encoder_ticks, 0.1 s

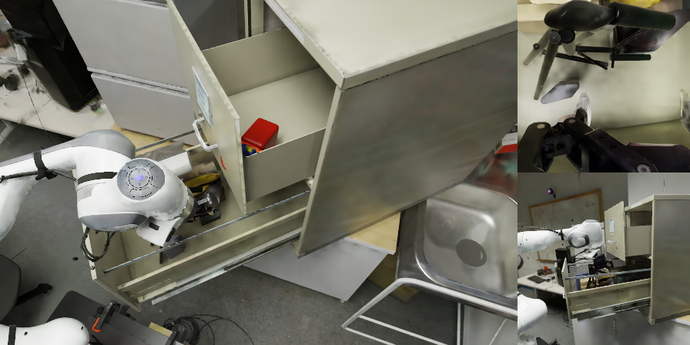R joints -92 -52 48 -129 51 95 80, 450 -137 315, 28 6 -96, 66 -74 14, 91. Camera 156 -453 1107, 51 22 -83, 39 -92 -1
998,1462,2593,586,2626,3131,2959,91

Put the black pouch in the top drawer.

984,1471,2612,585,2623,3131,2973,91
